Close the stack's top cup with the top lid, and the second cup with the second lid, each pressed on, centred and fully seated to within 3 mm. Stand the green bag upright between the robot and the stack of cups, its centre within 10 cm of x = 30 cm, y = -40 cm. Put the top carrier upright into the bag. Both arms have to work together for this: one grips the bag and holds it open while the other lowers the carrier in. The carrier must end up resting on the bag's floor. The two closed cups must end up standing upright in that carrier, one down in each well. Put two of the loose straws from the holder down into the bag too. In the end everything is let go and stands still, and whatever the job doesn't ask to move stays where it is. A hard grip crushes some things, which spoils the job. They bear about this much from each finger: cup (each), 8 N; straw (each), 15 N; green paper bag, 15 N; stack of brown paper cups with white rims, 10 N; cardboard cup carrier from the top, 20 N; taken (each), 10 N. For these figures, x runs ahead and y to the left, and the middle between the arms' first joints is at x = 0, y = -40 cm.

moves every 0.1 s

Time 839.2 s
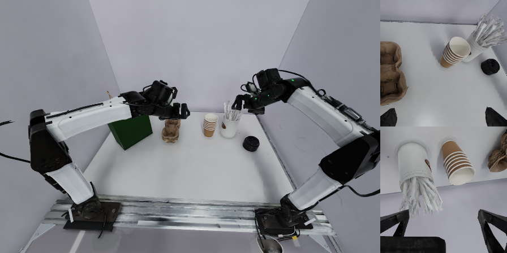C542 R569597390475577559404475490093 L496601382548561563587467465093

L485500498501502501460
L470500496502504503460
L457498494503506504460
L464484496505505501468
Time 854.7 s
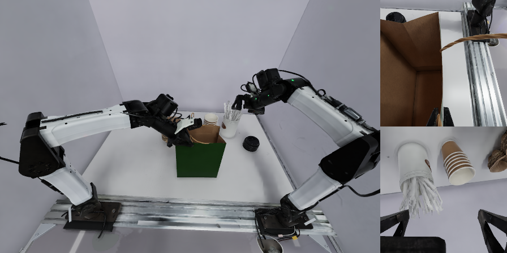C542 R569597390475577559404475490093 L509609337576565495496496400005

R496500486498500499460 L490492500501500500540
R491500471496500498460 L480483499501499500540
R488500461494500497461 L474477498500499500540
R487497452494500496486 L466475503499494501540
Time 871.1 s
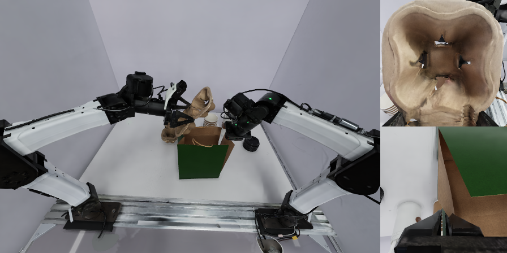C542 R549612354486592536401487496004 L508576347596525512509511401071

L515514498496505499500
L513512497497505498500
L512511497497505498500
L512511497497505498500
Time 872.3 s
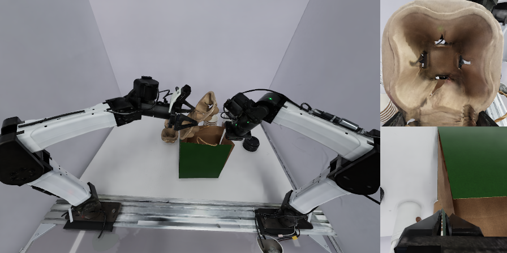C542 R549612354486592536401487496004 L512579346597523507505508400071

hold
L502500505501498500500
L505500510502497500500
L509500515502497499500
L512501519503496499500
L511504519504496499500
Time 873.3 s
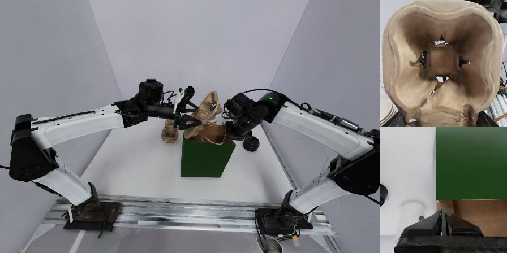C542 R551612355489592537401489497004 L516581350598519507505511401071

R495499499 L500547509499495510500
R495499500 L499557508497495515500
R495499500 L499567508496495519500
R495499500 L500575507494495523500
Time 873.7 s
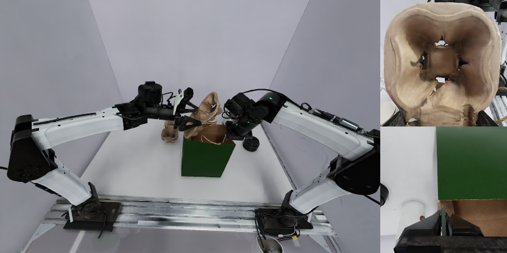C542 R551612355489592537401489498004 L515581350598517509506515401071

R495499500 L500574507493495523500
R495499499 L500573506491495522500
R496499499 L499572506490496522500
R496499499 L499580505489496525500
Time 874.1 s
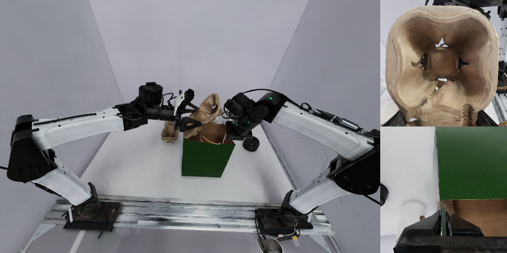C542 R551612355489592537401489498004 L516582350598518511507518402071

R496499500 L499579504489496525500
R496499499 L499578504488496524500
R496499499 L499575503488497523500
R496499499 L499573502488497522500
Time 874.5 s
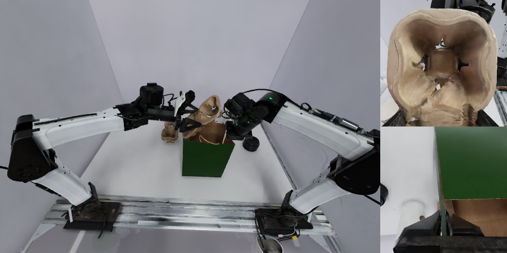C542 R551612355489592537401489498005 L516584351597521513509519402071

R496499499 L499573502487498522500
R497499499 L499572501487498522500
R497499499 L499579500487498525500
R497499500 L499578500487498525500
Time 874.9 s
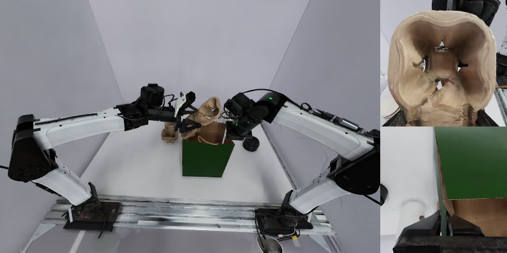C542 R550612355489592537401489498005 L515586352596523514510519402071

R497499500500499501507 L499575499487498524500
R497499500 L499577497487498526500
R497499500 L499575497487499525500
R498499500 L498575497487499525500
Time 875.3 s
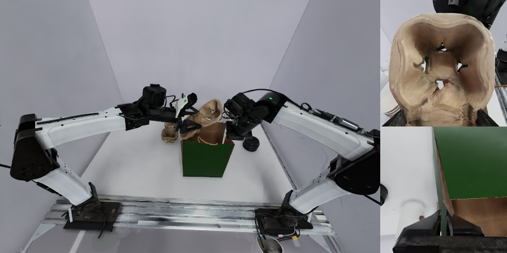C542 R550612355489592537401489497005 L516588353595526516511519402071

R498499500 L497573496487499523500
R498499500 L497573496487499523500
R498499500 L497572496487499522500
R498499500 L497572496487499522500
R498499500 L497572496487499522500
R498499500 L497572496487499522500
R498499500 L497572496487500522500
R498499500 L497572496487500522500
L496572496487499522500
L496572496487499522500
L496572496487499522500
L500500500500500500500
hold
L500503500
L500504500
L500504500
L500504500
L496497499498500501500
L492489498495500501500
L486485495492500503500
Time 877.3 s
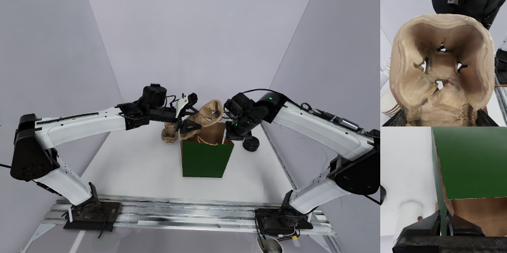C542 R549612354487592536401487496006 L516587352595527515510517402071

L481482494488501504500
R503500503 L468488492488498507500
R509501505502503496500 L456496493489496509500
R514503505502504494500 L447504493489493512500
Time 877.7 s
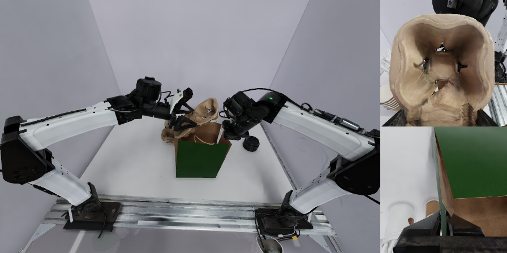C542 R545611354480591536402481493005 L509583350594533513510510401071

R516505504501504492500 L458504494492494510500
R518507501499503492500 L457506494494494509500
R518507500499503491500 L456508494495494510500
R518508500499503491500 L448507495496492510500
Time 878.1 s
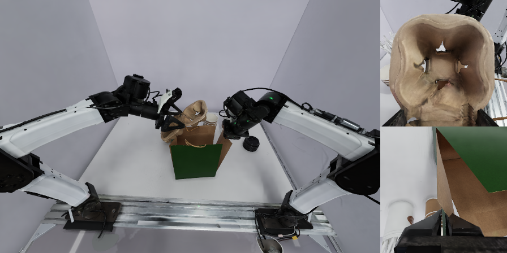C542 R546611355481591537402482494004 L498585348590542515515504401071

R515507499499503492500 L455502495498493508500
R511506499499502495500 L455505495498493509500
R506505499499501497500 L454511496498492511500
R503504500 L449518500496490514500
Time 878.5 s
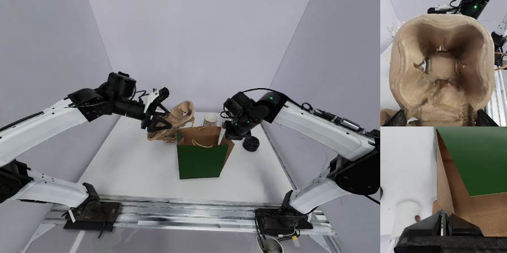C542 R548611354486592537401487495004 L486585347586548520521503402071

R501504500 L458515500497492512500
R501503500 L459518500497491513500
R500503500 L459522501496490515500
R500503500 L462521503497490514500
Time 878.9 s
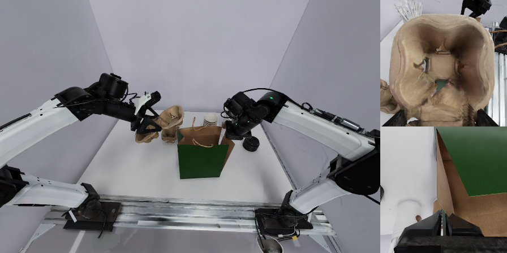C542 R549611355486592537401487496004 L476590347578558524529501404071

R500503499 L461527505496489516500
R499503499 L462532505495489518500
R499503499 L469527504495491515500
R499502499 L468531505494491517500
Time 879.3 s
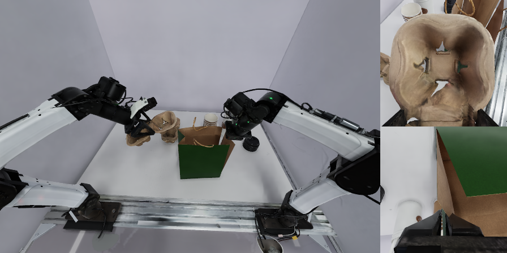C542 R549612354487592537401487496004 L468596349568567528536501407071

L467534507494490518500
L472531506495491516500
L473538508494491517500
L474540509494491517500
